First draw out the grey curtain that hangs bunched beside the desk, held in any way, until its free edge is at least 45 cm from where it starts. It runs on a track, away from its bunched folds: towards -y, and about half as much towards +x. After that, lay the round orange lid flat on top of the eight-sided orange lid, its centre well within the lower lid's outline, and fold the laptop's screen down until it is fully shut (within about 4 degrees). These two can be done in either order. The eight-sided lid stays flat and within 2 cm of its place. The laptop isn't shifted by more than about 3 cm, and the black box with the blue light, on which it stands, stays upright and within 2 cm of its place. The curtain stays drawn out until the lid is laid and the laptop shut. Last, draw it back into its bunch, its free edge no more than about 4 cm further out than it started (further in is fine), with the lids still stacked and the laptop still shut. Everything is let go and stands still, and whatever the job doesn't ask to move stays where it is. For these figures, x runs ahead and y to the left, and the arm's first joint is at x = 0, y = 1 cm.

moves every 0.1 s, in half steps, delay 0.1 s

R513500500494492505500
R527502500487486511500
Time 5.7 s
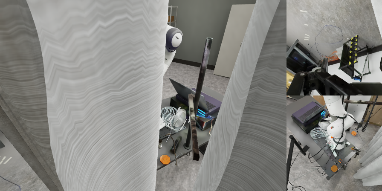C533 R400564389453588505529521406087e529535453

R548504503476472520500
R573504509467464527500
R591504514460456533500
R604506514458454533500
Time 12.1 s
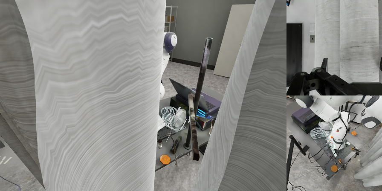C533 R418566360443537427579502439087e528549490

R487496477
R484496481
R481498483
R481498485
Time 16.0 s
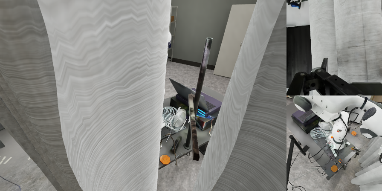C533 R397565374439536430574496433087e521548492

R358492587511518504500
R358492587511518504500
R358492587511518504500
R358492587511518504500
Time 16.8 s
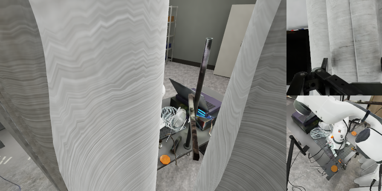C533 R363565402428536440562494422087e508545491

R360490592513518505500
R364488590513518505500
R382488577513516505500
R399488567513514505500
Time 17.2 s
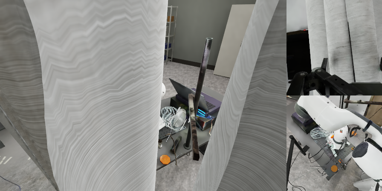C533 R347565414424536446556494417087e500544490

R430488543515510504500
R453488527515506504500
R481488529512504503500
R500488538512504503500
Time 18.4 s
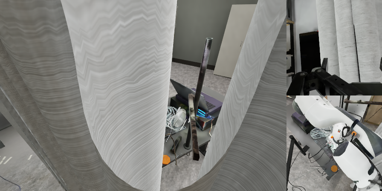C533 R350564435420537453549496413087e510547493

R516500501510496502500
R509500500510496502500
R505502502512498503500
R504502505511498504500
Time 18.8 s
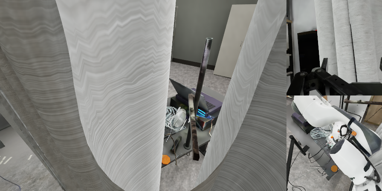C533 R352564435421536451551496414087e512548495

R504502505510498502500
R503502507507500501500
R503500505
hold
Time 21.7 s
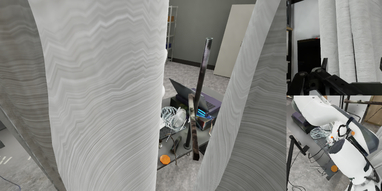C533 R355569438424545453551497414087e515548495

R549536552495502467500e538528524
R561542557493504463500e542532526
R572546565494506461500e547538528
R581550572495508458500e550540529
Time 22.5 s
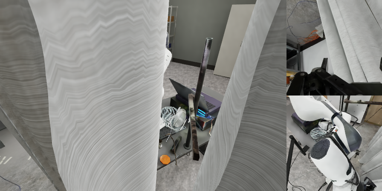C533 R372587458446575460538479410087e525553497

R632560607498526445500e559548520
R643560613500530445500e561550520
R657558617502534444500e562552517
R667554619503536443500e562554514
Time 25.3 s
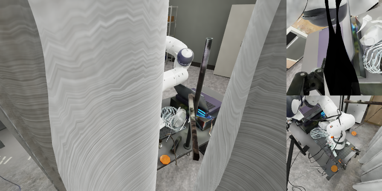C533 R537598520572559464431558458087e568582485

R507510501
R507510501
R505512502
R504512500
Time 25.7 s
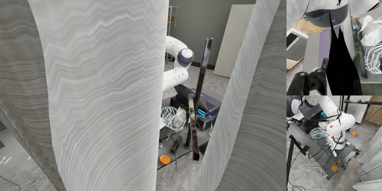C533 R538598520572559464431559458087e568583485

R501510502
R498508501
R496504502
R496500502
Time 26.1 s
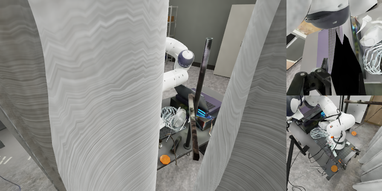C533 R538599520571560463430557458087e568585486

hold
R499496498
R501496497
R501496497
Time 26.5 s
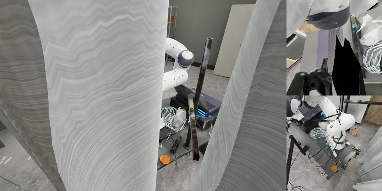C533 R538599520571560464430557457087e568586487

R501498497
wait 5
Re502472477
Re501448457
Re500426440
R499494498e496406427
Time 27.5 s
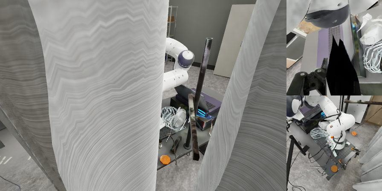C533 R538600520571561465430558458087e569584484

R499490498e487394422
R498490501497500495500e477394425
R499492503497500495500e470402430
R497494504e467414436
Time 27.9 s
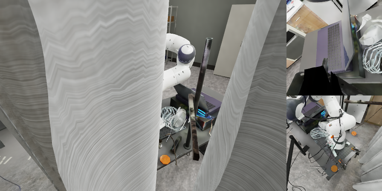C533 R538599520571560464430557457087e568572474

R499498503e467426441
Re469436440
Re466442439
R499504498e463442438
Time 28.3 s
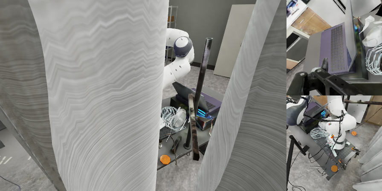C533 R538599520573558464432559457087e562559464

R496502495e456442437
R492500493e447438437
R493498495e438436437
R495496498e429436441
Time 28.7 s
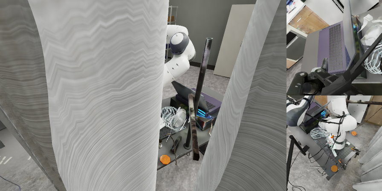C533 R538599520572560464430558457087e556552456

Re424438444
Re421444447
Re420450450
Re420456450
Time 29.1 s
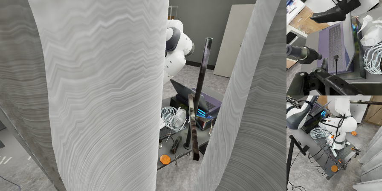C533 R538599520572559464431558457087e546543447

Re421462452
Re421466452
Re420470454
Re417474458
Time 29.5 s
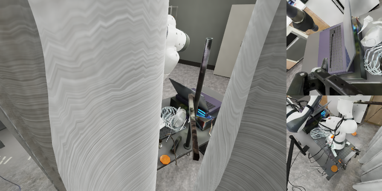C533 R538599520572558463431558457087e535537441

Re414478460
Re411480463
hold
hold
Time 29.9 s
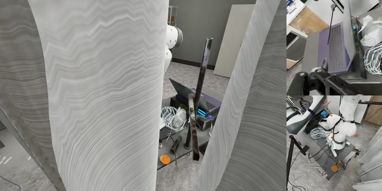C533 R538599520572559464431558457087e522533435

hold
hold
hold
hold
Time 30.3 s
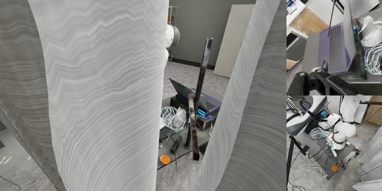C533 R538599520572559463431558457087e518532435

hold
hold
hold
hold
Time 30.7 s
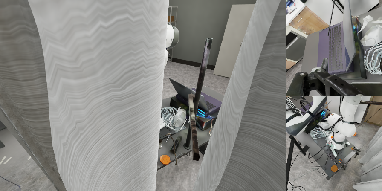C533 R538599520572559464431558457087e517532434

hold
R505504496e502502490
R518518487e499504476
R537536475503498501500e493506457
R555558458e482510435
R570574442503496501500e471514416
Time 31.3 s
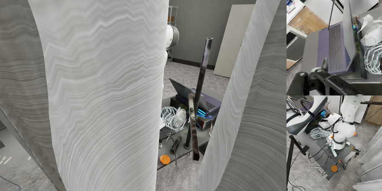C533 R539600520572559464430558457087e516532433

R578582427e457518407
R578582418503496496500e448520405
R574574418502494495500e442522412
R562560426501494493500e445522427
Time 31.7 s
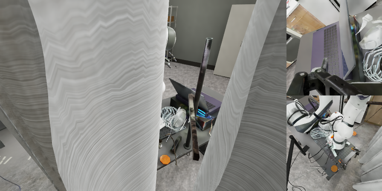C533 R549612512570562463428556458087e510533424

R545540445500494491500e458518445
R529518468501494493500e475514463
R518502487499494494500
R513494498500494496500
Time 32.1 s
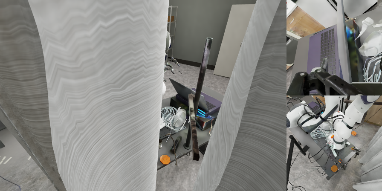C533 R555621502570561463429557459087e503536416

R512492501500494496500
R512492501500494496500
R512492501500494496500
R509494500500496496500
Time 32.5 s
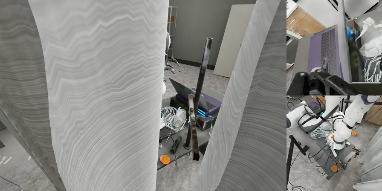C533 R556621502571560464430558458087e502536415

R506498499
hold
hold
hold
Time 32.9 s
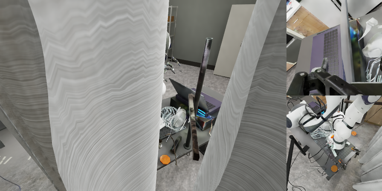C533 R557620502573559465432559457087e502536415

R513510494500500500489
R525520488500500500489
R538532482500500500478
R544538476501502502487
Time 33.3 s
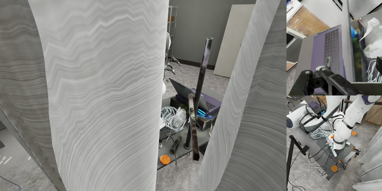C533 R559622502573558465432559456077e502536414

R545540474501502502477
R545540474501502502487
R542536477501502502479
R541534478501502502489
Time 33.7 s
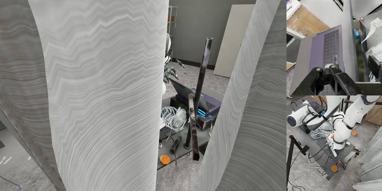C533 R566627498573559466432559455054e502537414

R528522484503502501490
R515512490
R506504495502504499460
R504500498502504499460
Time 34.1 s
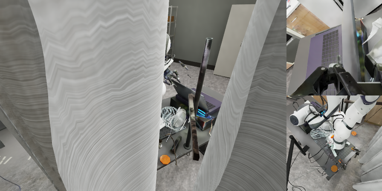C533 R569631496573559466432558455043e502537413

R504500498502504499460
R504500498502504499472
R504500498502504499487
R504498498502504499494
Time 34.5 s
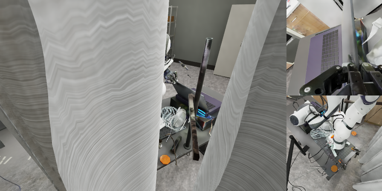C533 R569631496573559466432558455006e502537413

R504498498502504499494
R504498498502504499494
R504498498
R504498498
R504498498
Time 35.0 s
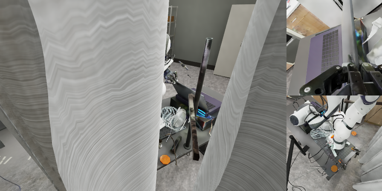C533 R569631496573559466432559456006e502537413

R504498498
hold
hold
hold
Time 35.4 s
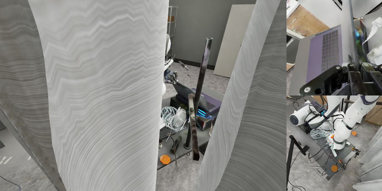C533 R570631496573559466432559457006e502537413

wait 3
R503496501491494504494
R504496503485490510494
R516486510477490518494
R527476518475488526494
R540466532471492532493
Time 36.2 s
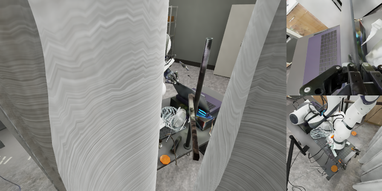C533 R571631496571561465430554454006e503537414

R547460542469492537494
R553460550468494540494
R553462554466496541493
R554466556466496541493
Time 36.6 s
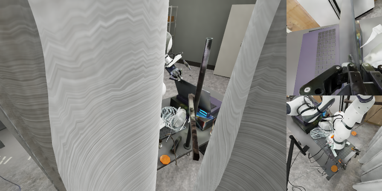C533 R578626499561568460424538447006e505535420

R555470558466496541493
R555474558465494542493
R557478557465494542493
R555484558465494542493
